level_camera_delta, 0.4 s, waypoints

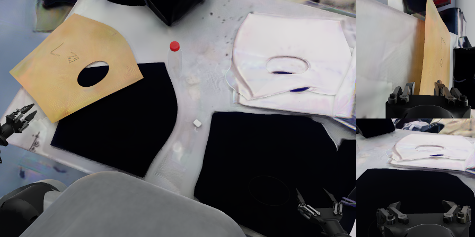R 451 851 41, -2 58 81, 100 -2 5, 89. L -630 965 386, 37 41 83, 17 -91 38, 45. Camera 1021, 0 94 33, 100 0 0

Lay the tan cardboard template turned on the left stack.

L503536509499500500499
